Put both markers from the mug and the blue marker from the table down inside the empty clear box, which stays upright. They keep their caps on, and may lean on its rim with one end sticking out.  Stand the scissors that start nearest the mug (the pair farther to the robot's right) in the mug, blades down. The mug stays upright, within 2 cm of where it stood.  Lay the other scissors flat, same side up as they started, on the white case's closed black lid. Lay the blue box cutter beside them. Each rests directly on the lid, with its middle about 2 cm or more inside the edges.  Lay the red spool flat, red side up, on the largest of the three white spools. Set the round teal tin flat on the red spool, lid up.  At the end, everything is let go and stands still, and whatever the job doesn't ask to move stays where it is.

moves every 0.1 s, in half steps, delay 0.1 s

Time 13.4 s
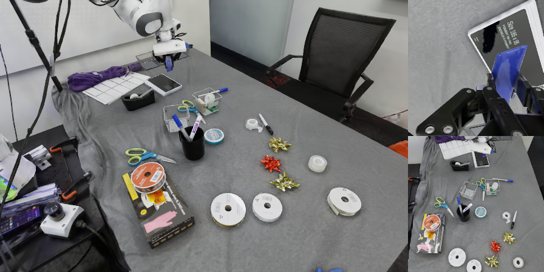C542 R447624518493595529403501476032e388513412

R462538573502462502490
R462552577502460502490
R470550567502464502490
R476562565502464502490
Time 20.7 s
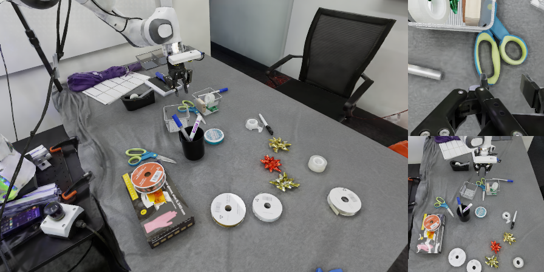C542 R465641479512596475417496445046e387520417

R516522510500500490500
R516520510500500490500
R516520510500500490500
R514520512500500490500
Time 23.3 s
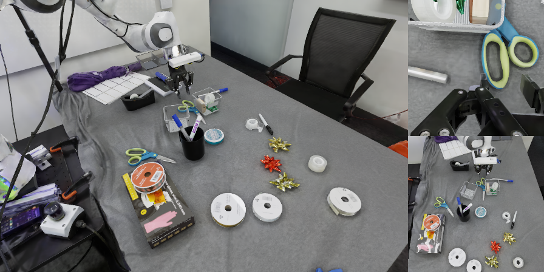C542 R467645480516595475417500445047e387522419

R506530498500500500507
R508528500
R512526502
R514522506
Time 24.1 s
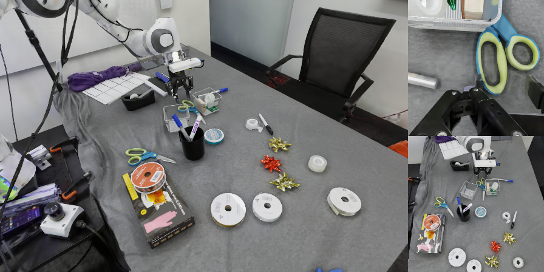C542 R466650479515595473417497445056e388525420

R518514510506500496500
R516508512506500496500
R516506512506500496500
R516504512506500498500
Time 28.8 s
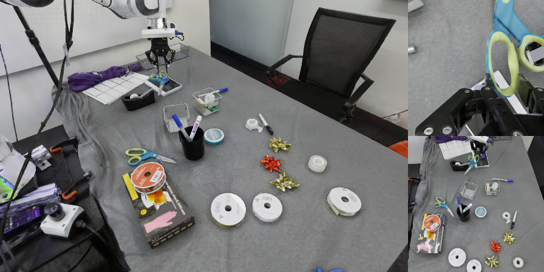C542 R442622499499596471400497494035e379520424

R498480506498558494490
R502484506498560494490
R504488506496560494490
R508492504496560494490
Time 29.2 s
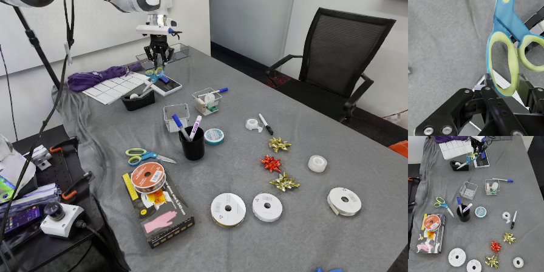C542 R439619499491596472402497521035e379520423

R510494504496560494490
R514496504498560494490
R516496504498560496490
R518498502498560496490
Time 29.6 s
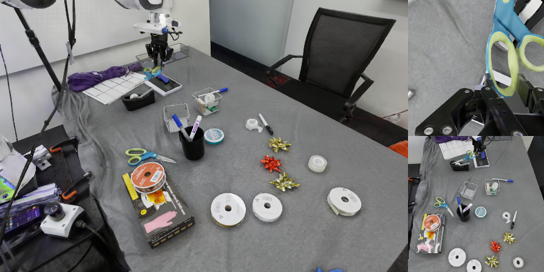C542 R438618500484595475412498547035e380521423

R518498502496560496490
R520500501496560496490
R520502503496560496490
R522504503496562496490
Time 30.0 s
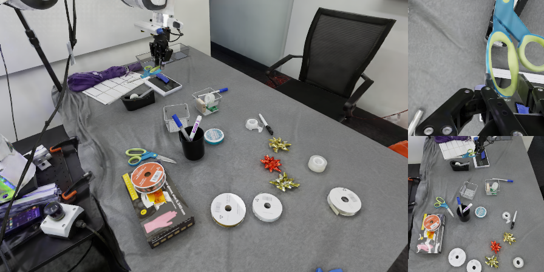C542 R439617500478595480428498569035e382522423

R522506503496562496490
R524510503498562496490
R526514503498562496490
R526518503498562494490
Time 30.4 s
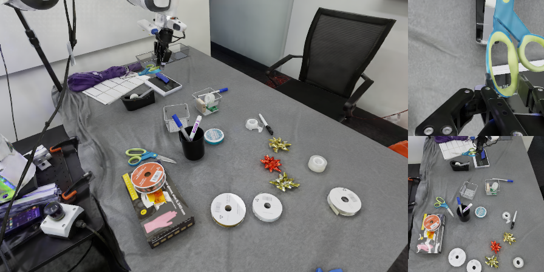C542 R440617500472595485450498587035e383522422

R526522501498562494490
R524528501498562494490
R522530499498562494490
R522532497498562496490
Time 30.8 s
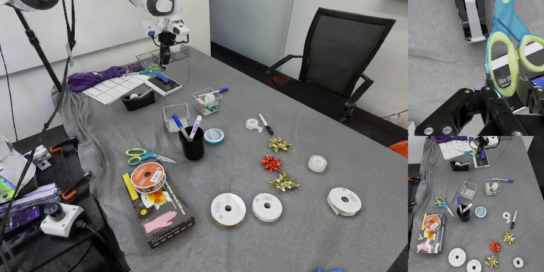C542 R442620502469595493475499597035e384522421

R522532497498562496490
R524536495498564496490
R524538495498564496490
R524544495496564496490
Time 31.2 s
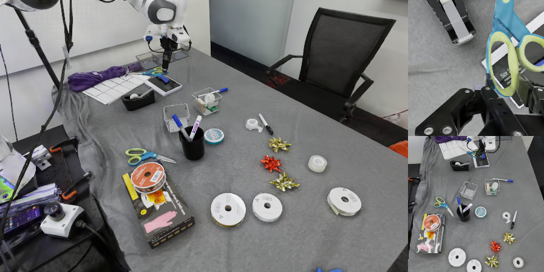C542 R444625503469595502503499600035e384522421

R524548495496564496490
R524552495496564496490
R526556497496562496490
R526558497496562496490
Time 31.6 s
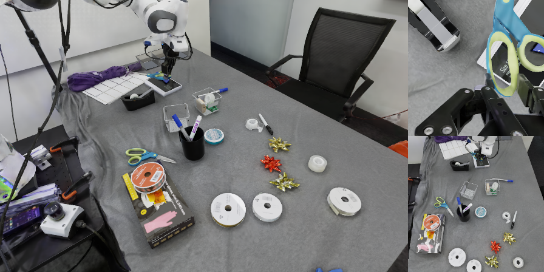C542 R445631504470595510530500595035e385522421

R526558497496562496490
R524556497496554496490
R522550495496546496490
R520542493496536494490
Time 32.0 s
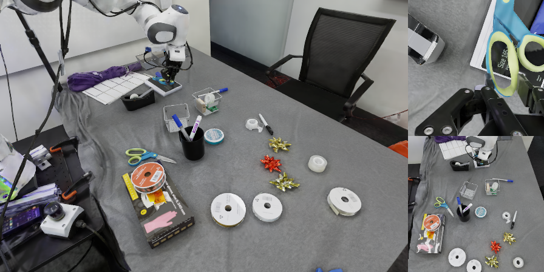C542 R447639505473595517553500584035e385524422

R518528492496526494490
R516524492496520494490
R514520492496516494490
R514522490496512494490
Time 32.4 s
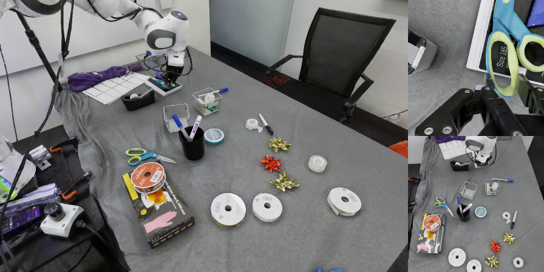C542 R448644505474595519561501579035e385526422

R514526490496512494490
R514528490496510494490
R514526490498510494490
R516518492498510496490
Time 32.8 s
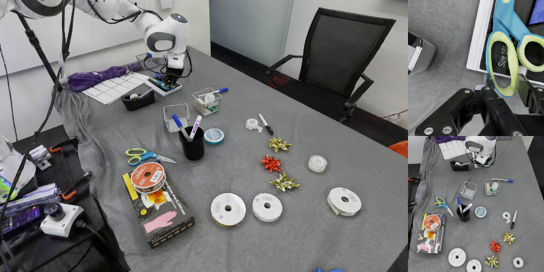C542 R448646505475595519562501578035e385527423

R516512492498510496490
R516506494498510496490
R516506494498508494490
R516504494498508494490
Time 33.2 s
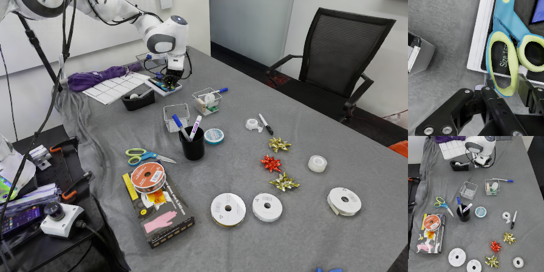C542 R448647505475595519563501578035e385528423

R514506492498508496490
R508506492498506498490
R502504494
hold
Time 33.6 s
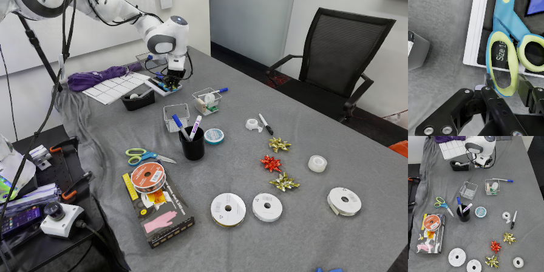C542 R450648504477595519565500576035e385528423

hold
hold
hold
hold
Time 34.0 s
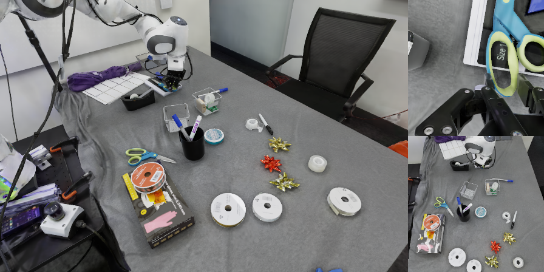C542 R450648504478596519566500575035e385528423

hold
hold
R500498498500500500517
R500498498500500500517
R500498498500500500517
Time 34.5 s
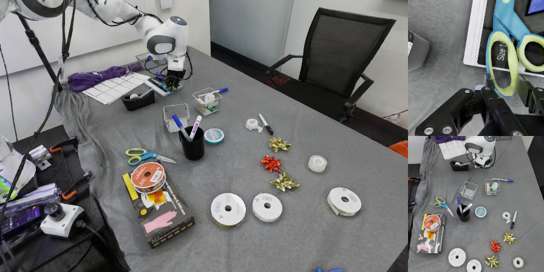C542 R450648504478596519566500575038e385528423

R498498500500500500510
R500474498
R502450496500498500500
R514432492496486492500
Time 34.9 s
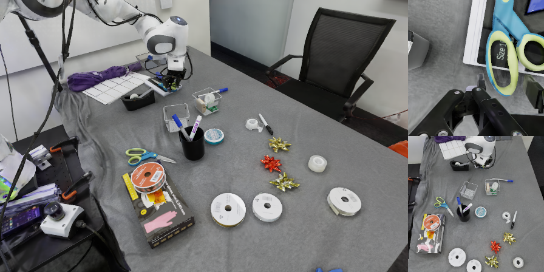C542 R450648504478596519566500575052e385527423

R524422489492474484500
R534434483487460480500
R541448481485454476500
R551468481483450474500
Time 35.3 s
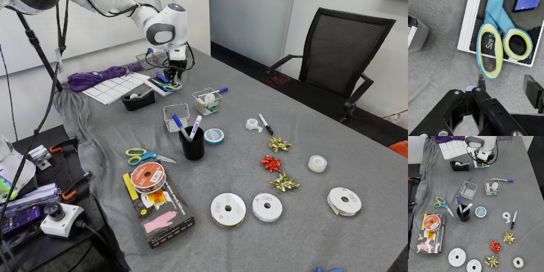C542 R455638504485598516558496582052e383523422

R561480482483450474500
R566490484481448473500
R572496488481448471500
R578504492481448471500
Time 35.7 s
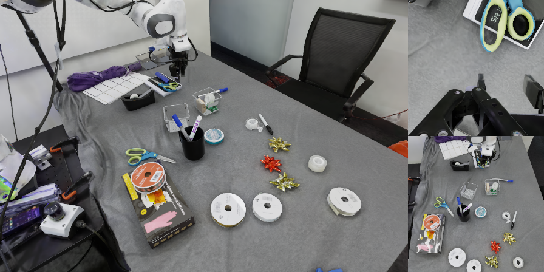C542 R463633501496600507538495593052e382523423

R580512496483448470500
R584518498483448468500
R586522500483448468500
R584526500483448468500
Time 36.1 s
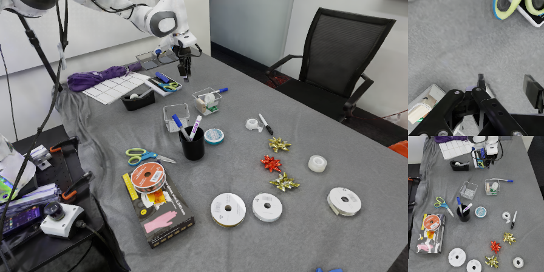C542 R472633499509600501515498599052e382525424

R584526502483448468500
R584530500483448466500
R580532502483448468500
R560526504487460476500
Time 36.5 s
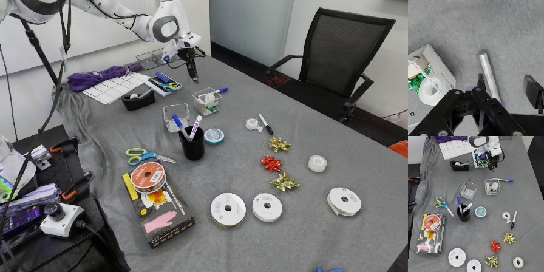C542 R482635498524597498492504600052e383529425

R552530503487464478500
R548528505489466480500
R546528505489468480500
R536524505490474484500
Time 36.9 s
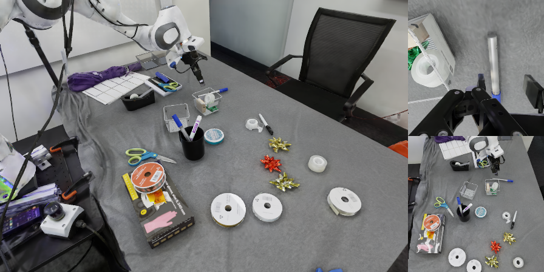C542 R489639498534594499478509597052e383533426

R530526505490478486500
R524524505490480488500
R522524505492482490500
R520526505492482490500
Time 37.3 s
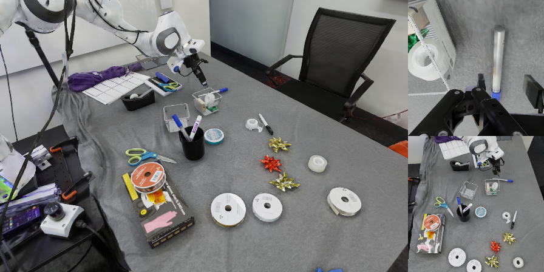C542 R491641498539592500471513595052e384535427

R520526503492484490500
R518526502492484492500
R516520502492488492500
R514514504494490494500
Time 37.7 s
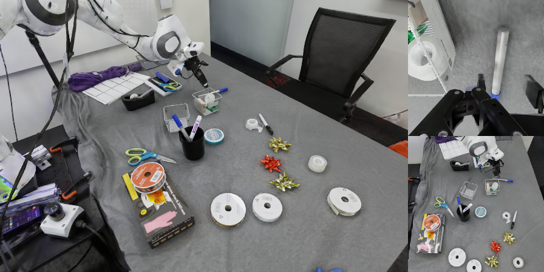C542 R492644498541591500467515593052e384537427

R514510504494492496500
R512508504496492496500
R512508504496492496500
R512508504496492496500
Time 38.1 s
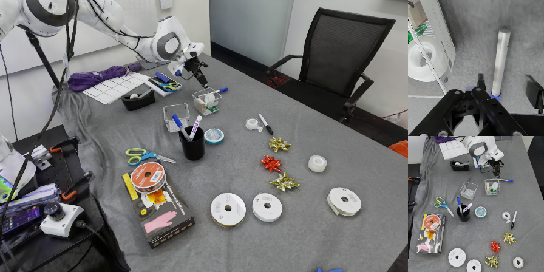C542 R493644498542591500467515593052e384538427

R512508504496494496500
R512508504496496498500
R510504504
R506502502
